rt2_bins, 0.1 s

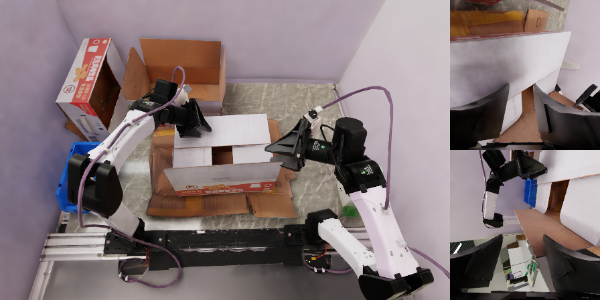R 156 -125 328, 43 86 -27, 9 -34 -94, 83. L 319 70 205, 31 -66 -69, -4 -73 68, 50. Camera -191 45 943, 50 -6 -86, -5 -100 4

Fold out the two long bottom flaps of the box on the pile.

0 126 128 128 128 128 128 2 128 128 128 128 128 128 103
